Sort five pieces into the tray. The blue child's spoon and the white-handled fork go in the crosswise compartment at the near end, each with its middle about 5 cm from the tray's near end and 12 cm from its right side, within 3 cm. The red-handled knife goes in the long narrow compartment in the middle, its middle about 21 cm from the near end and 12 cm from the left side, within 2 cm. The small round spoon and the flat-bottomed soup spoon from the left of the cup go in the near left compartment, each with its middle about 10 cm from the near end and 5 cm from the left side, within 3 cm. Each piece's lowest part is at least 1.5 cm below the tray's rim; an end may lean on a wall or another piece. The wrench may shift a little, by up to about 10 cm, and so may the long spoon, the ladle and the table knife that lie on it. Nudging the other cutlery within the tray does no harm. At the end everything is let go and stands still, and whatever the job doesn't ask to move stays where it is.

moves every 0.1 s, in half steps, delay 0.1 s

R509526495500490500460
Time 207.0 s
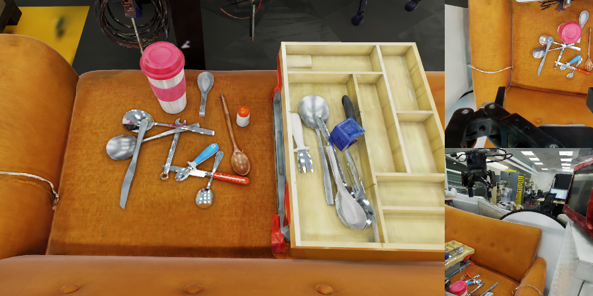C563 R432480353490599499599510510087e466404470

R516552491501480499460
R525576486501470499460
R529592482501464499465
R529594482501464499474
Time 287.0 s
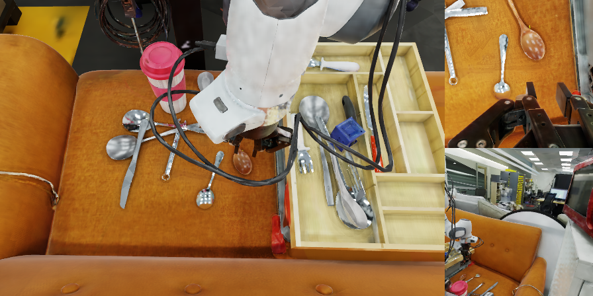C563 R509622312499600507597503477028e511463373

R464570490494504497500
R462580488494504497500
R471570489494502497500
R469572487493502495500
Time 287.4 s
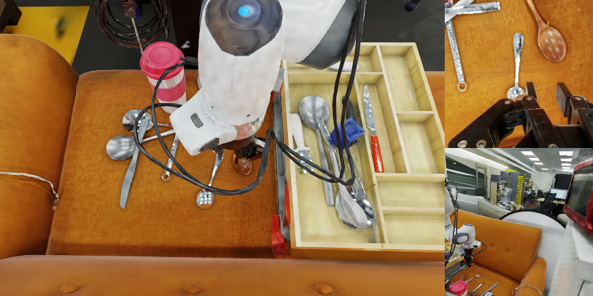C563 R501631312498600508597504474028e507471370

R474570486493502495500
R475566485493502495500
R477560486493502495500
R482550486493502495500
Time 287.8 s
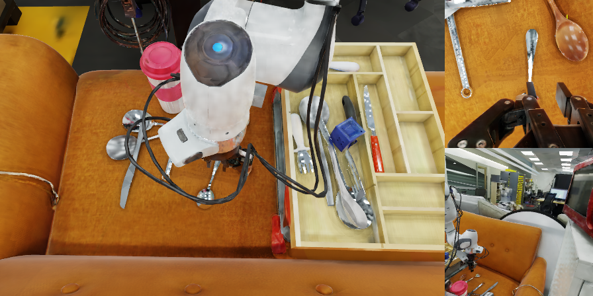C563 R496640312498600508596504472028e504479367

R492544488493502495500
R498536489493500495500
R503532489493500495500
R505528490493500495500
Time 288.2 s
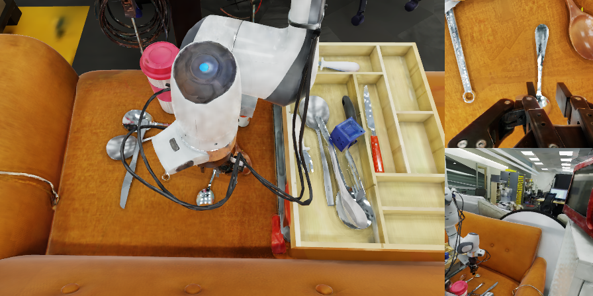C563 R493646311499600508596504471028e502485367

R503526492494500497500
R502526493494500497500
R502524493494500497500e482522495
R502520493494500497500e482516495
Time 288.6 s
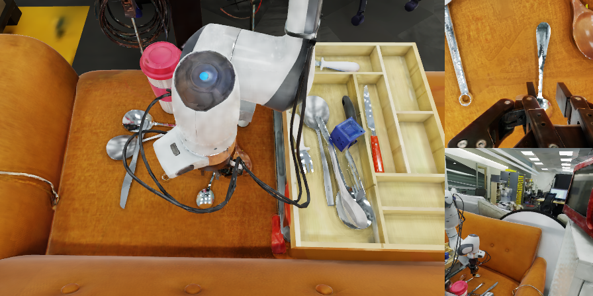C563 R493649311499600508596504471028e501488367

R502514493494500497500
R502508493494502497500
R503504492494502497500
R505504493493500498500
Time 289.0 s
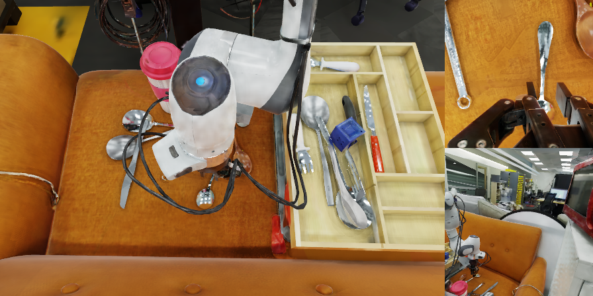C563 R492651311500600508596503471028e500490366

R506504495
R504504499
hold
hold
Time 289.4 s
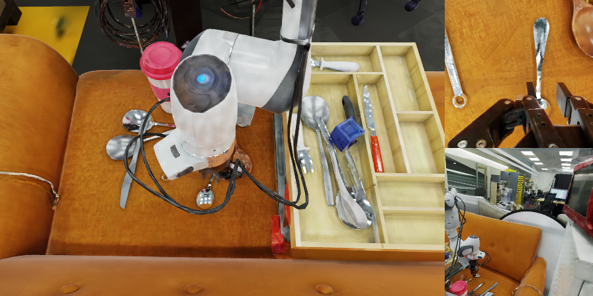C563 R493651310500600505596501471028e499490366

R496498501
R497496503
R497496503
R500496503
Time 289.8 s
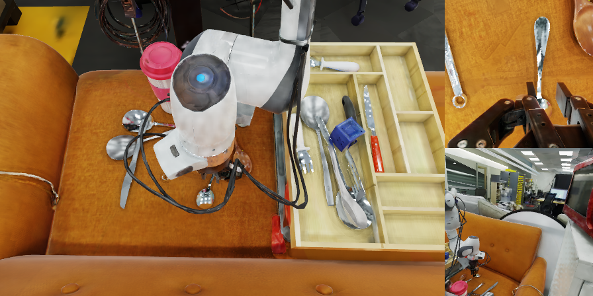C563 R493652310500600505596501471028e499491366

R500496503
R500496503
R500496503
R500496503
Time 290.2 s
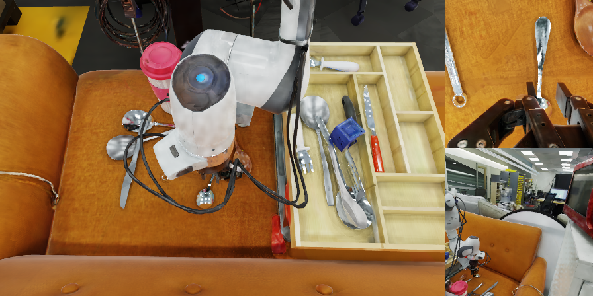C563 R493652310500600505596501471028e499491366

R500496503
R500496503
R501496501
R501496501
R501496501
R501496501
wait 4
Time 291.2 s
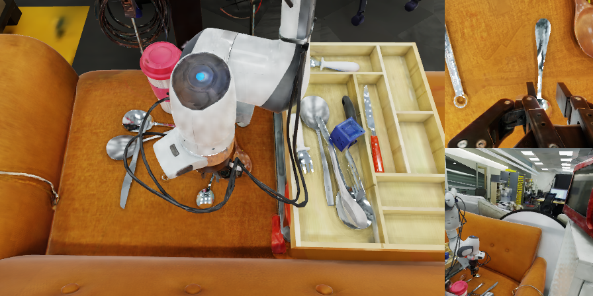C563 R493651310500600505596501471028e499490366

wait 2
R499514499
R497526500
R497530500
R497536500
R499540496
R499536490
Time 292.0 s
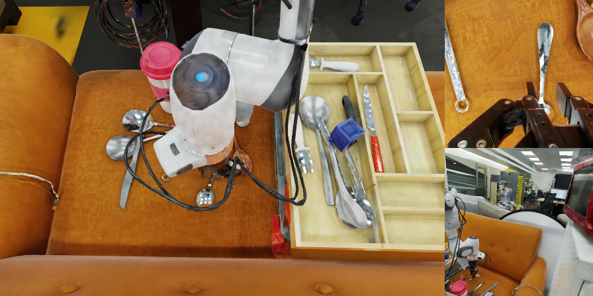C563 R493652312500600506596502471028e499491366

R501534486
R501532486
R502532485
R501532486
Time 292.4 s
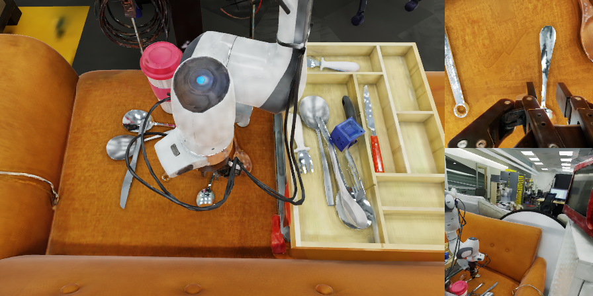C563 R492654312500600506596502472028e499492366

R501530486
R501530486
R501530486
R499530484
